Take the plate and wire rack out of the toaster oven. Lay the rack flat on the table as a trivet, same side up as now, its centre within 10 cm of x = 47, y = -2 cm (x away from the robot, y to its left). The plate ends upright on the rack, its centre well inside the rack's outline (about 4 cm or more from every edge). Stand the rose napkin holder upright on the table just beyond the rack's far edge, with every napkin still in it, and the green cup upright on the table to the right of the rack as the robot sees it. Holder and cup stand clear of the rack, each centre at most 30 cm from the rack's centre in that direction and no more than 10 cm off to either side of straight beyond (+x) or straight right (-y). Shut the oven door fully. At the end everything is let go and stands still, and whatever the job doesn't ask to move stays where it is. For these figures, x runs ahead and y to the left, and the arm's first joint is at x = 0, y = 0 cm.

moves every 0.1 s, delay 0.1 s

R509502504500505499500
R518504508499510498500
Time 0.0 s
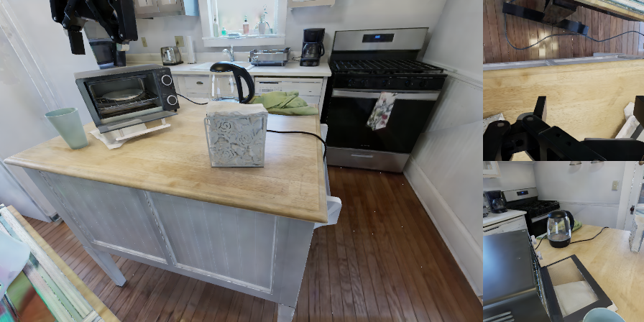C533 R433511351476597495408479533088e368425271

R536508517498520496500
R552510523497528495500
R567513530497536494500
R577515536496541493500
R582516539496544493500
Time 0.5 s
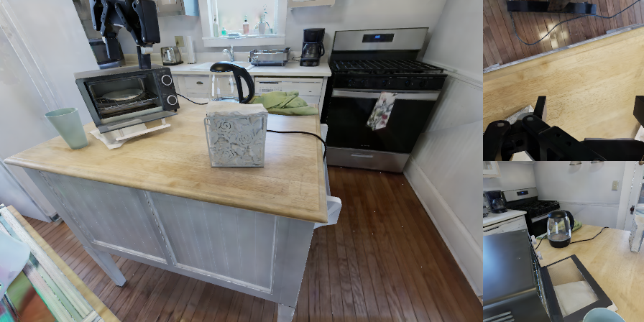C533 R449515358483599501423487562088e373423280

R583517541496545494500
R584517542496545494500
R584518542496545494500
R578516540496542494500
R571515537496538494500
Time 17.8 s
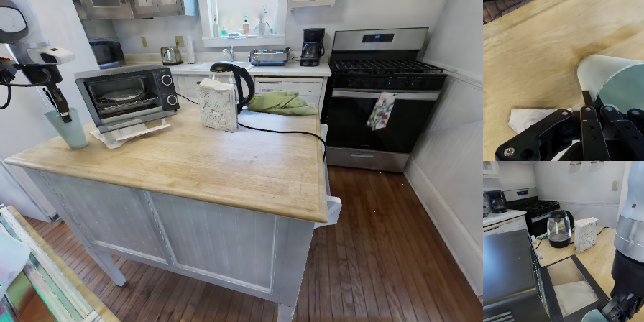C533 R355556407490599509426487566003e374421307

R503465497
R503470497
R504478498
R504487498
R504492498
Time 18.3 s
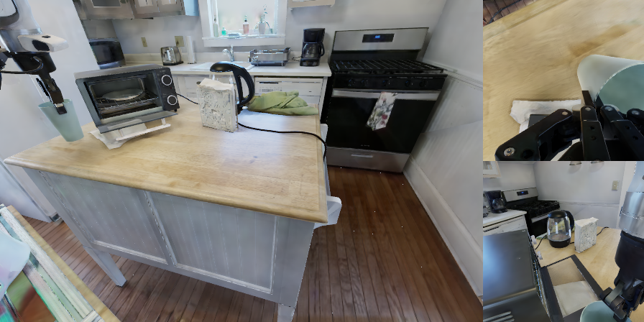C533 R354549407490599510426486566003e373421302

R504494498
R504494498
R504494499
R503494501
R502496501
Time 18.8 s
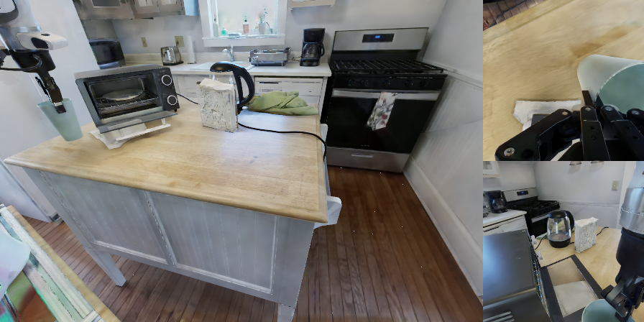C533 R355547406490599508427487567003e373421301

hold
hold
hold
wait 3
R501501500
hold
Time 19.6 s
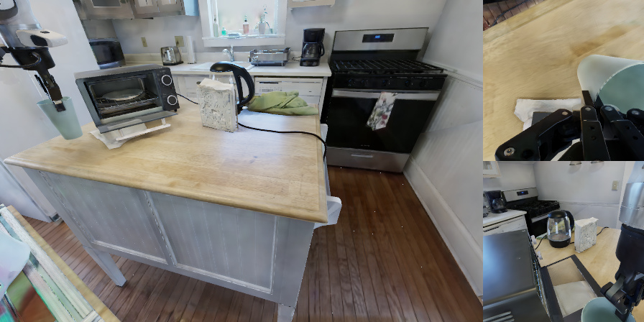C533 R355547406490599508427487567003e373421300

hold
hold
R505494494500504500497
R510487489500508500497
R521473478500516500497
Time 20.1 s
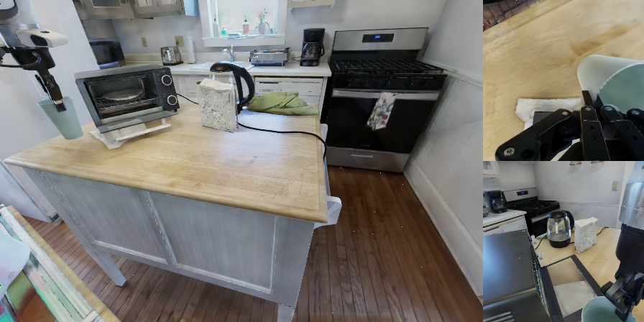C533 R356546406491599508429488569003e373421297

R531461468501523500497
R549460463502529500497
R563465461502534500497
R577478463502536500497
R585489467502537501497
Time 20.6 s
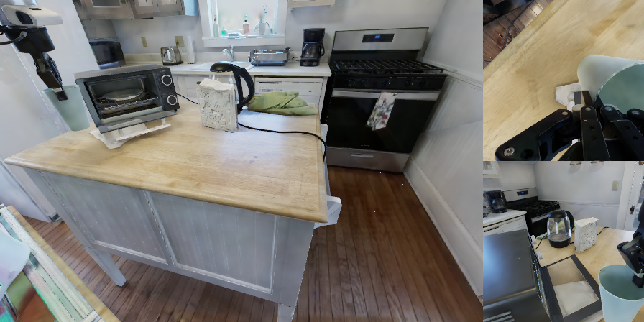C533 R374534396495599510458489590003e370422283

R588497471502538501497
R587502475502538501497
R586505478501537501497
R585507481501537501497
R586510484502537500497
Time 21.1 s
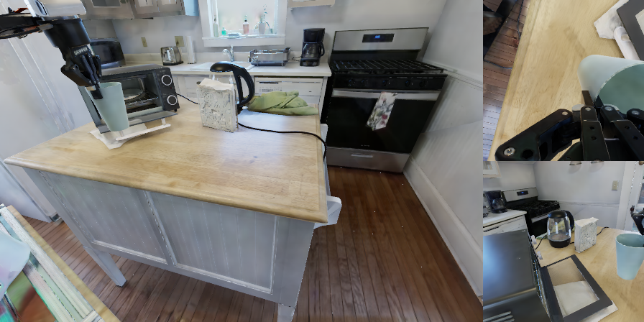C533 R408534386501599511506489599003e366424277

R587513488502537500497
R588517490502537500497
R589518493502537501497
R590519495501537501497
R592519496501537501497
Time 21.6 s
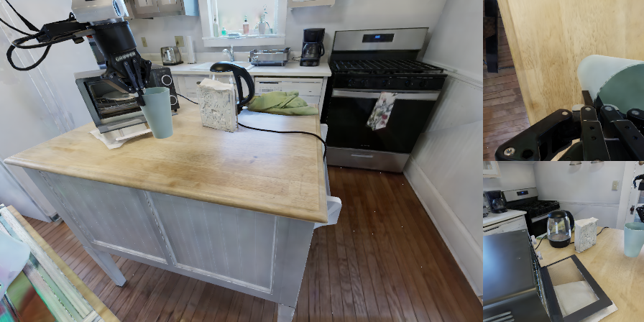C533 R440538377507599510552487585003e369422288

R593520497501537501497
R595521497501537501497
R595521496501537501497
R596522496501537501497
R582529498501531500497
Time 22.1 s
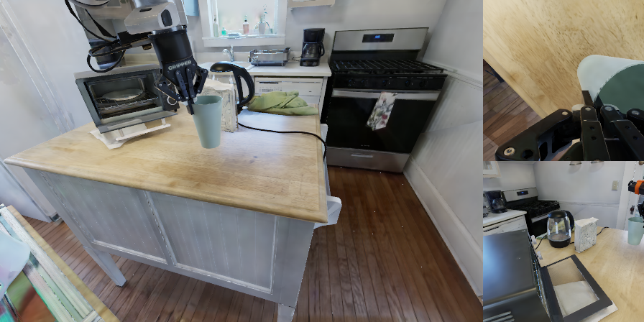C533 R473543371510599506585488551003e384421302

R569535501501525500497
R545536504500516500497
R526534507500509500497
R514526507501504499497
R509519506
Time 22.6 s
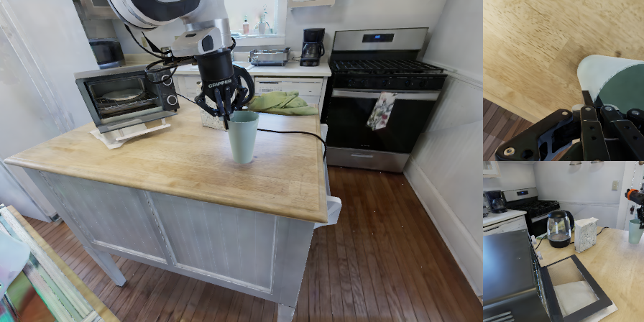C533 R489554370510599503595489531003e399425311

R506510505
R506505504
R505503504
R505503504
R505503504
R504503503
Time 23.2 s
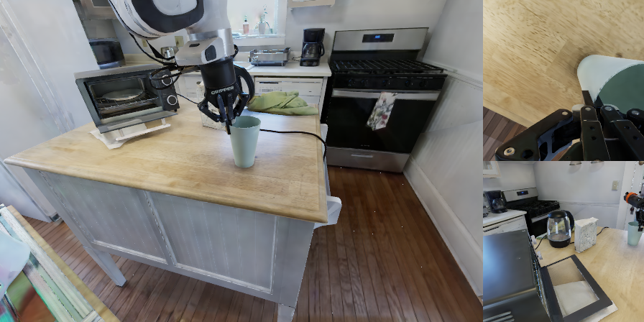C533 R490556371511599504595488530003e401426313

R504503503
R502503502
R501502502
R500501502
hold
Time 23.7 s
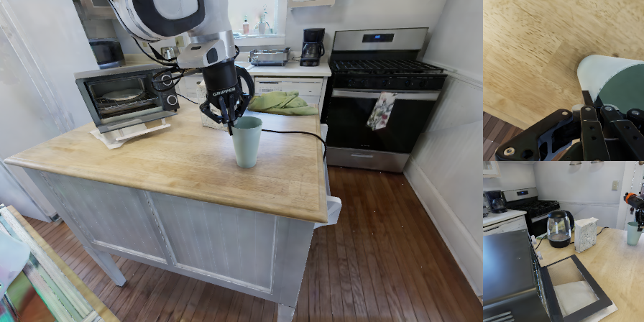C533 R491557371512599504595487530003e402426313

hold
hold
hold
hold
R499499500500500501537
R498498500500500501537
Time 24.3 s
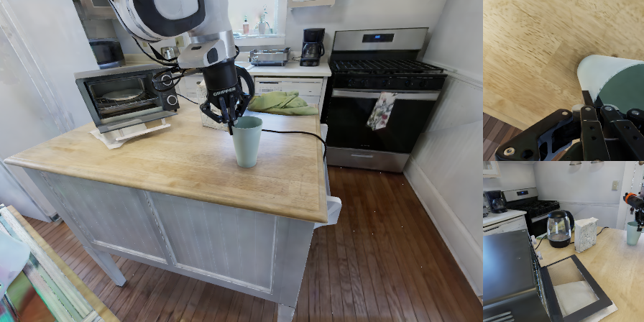C533 R491557371512599504594487530005e402426314

R498498500500500501535
R498499500500500501525
R496489499500500501519
R495479498500500501510
R486462503500501503500
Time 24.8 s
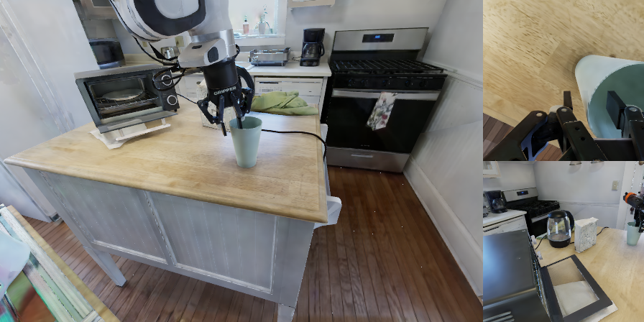C533 R492555372513599505594487530042e401425313

R476448507501503505500
R455452523503508511500
R437462536505513516500
R425474546505516520500
R422483550505517521500
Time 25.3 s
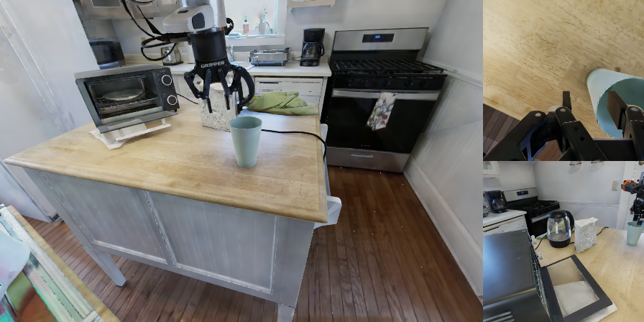C533 R478541382500600509598498520042e394423310

R424486551505518522500
R426486551505519522500
R427485550505519522500
R427484550505519522500
R427484550505518522500
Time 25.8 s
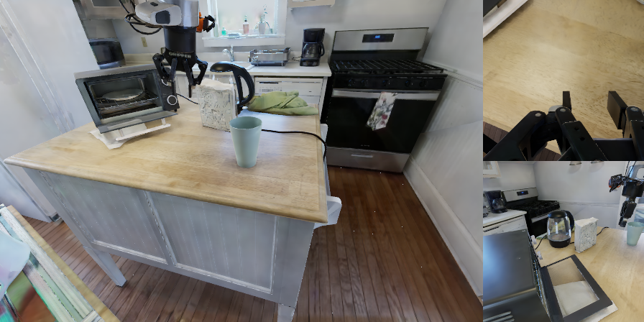C533 R450537403476595520597525499042e391423311

R427484550505518522500
R428484550504518522500
R428484551504519522500
R429485551504519522500
R430487551504519522500
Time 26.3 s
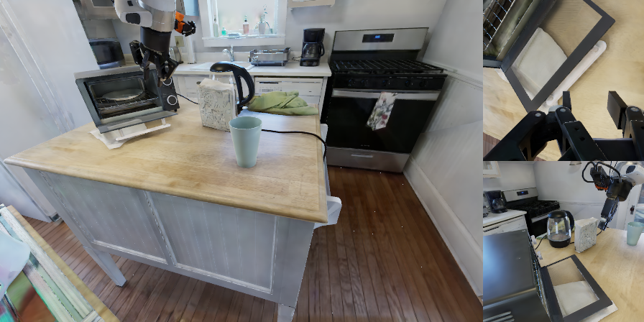C533 R422530425457583536584552482042e388423314

R432489552505519521500
R433492552504519521500
R433495551504520521495
R434497551504520521495
R453527536504521521495
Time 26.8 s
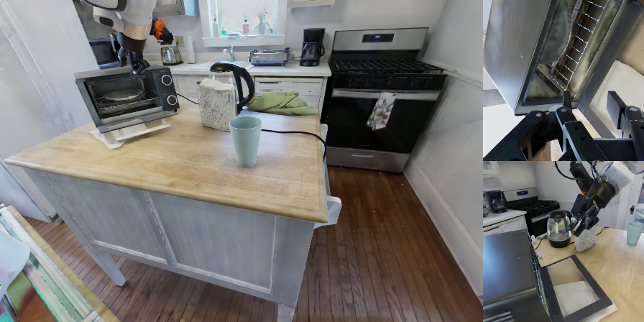C533 R395524446445564554560575472037e387424319

R473556522504521522500
R493575508503518519500
R505583501503516516500
R508567500503512512500
R507548500503509509500
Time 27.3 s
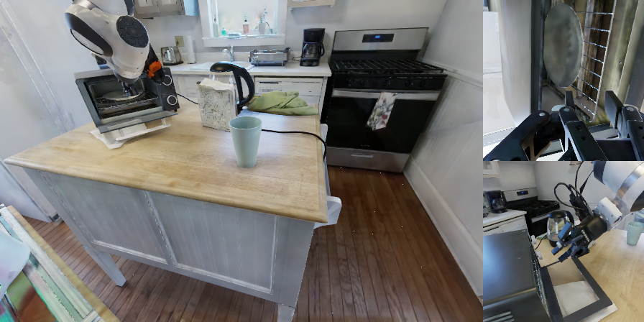C533 R386546452445547569531588464036e391429330

R506524501503505505500
R506507502503502502500
R505497502
R504494501
R504496500
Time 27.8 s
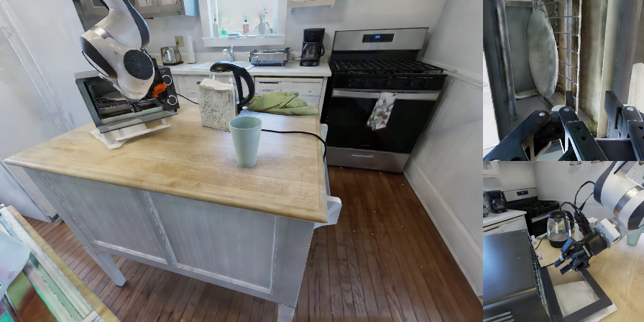C533 R387553453446544572525590464036e396433336

R503497498
R503498498
R502498498
R499499497
R498500497
